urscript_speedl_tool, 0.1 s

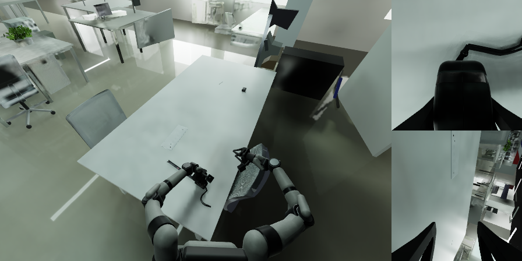R 272 898 625, -69 43 58, -41 -89 18, 44. L 59 1124 536, 23 95 -19, -58 -2 -82, 42. Camera 1185, 1 74 68, 100 -1 0

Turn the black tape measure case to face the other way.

speedl(in_tool([0.000, 0.000, 0.000, 0.00, 0.00, 0.00]), a=5) # right
rq_move(127) # right
speedl(in_tool([-0.025, -0.022, -0.014, 0.21, -0.01, -0.69]), a=5) # left
rq_move(255) # left
